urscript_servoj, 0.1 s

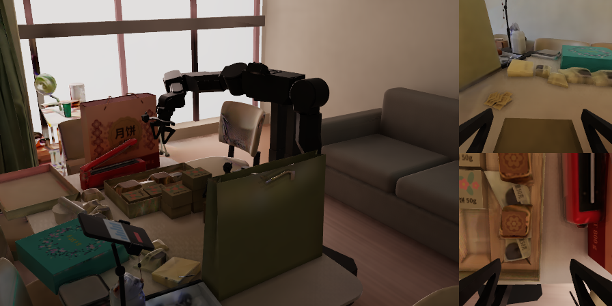R joints -61 71 73 -128 -82 -64 69, 461 -346 205, 26 -4 -97, -16 -99 0, 78. L joints 3 -3 -36 96 -3 50 -14, 558 122 108, 96 25 -7, 26 -97 1, 99. Torso joints 80. Base. Camera 1604 1255 848, -66 -67 -34, -71 70 0
servoj([-1.0719, 1.2469, 1.2713, -2.2285, -1.4326, -1.1185, 1.2077]) # right
rq_move(55) # right
servoj([0.0533, -0.0463, -0.6224, 1.6720, -0.0509, 0.8810, -0.2415]) # left
rq_move(2) # left
set_torso([0.080])
set_base([0.000, 0.000, 0.0000])

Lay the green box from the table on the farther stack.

rq_move(53) # right
servoj([0.0450, -0.0463, -0.6224, 1.6600, -0.0354, 0.8810, -0.2145]) # left
rq_move(0) # left
